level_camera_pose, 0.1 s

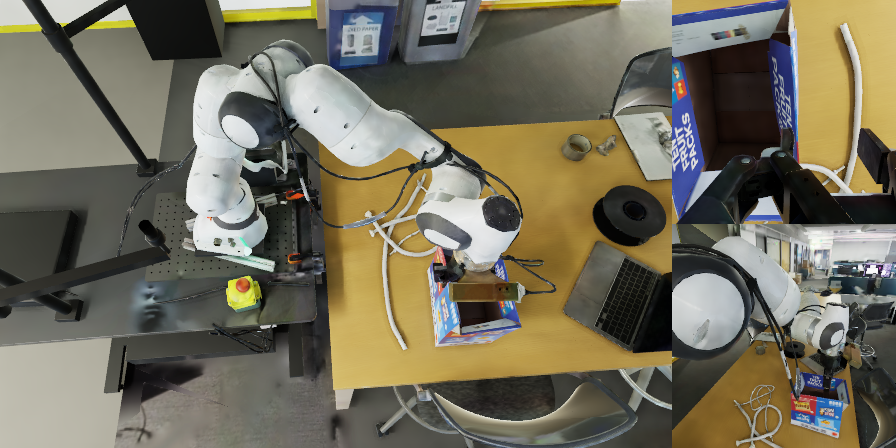R 283 998 348, 0 100 -3, -100 0 0, 52. Camera 1319, 0 89 45, 100 1 0
R571749337500600497400500500052

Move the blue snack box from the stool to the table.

R574749336500600500400500493052
